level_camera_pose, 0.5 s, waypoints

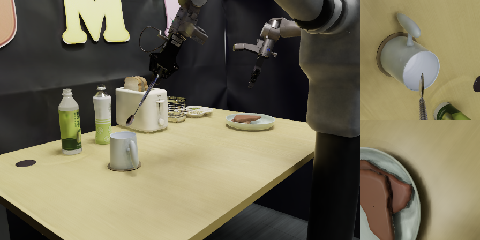R 328 220 1570, -35 91 -23, 6 27 96, 45. L -71 122 985, -45 87 -22, -78 -50 -37, 10. Camera 377, 0 24 97, 100 1 0
R582555642465591477506527596045 L482530496455587478422450463010

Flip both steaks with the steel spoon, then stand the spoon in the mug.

L478543494455586476423449463000
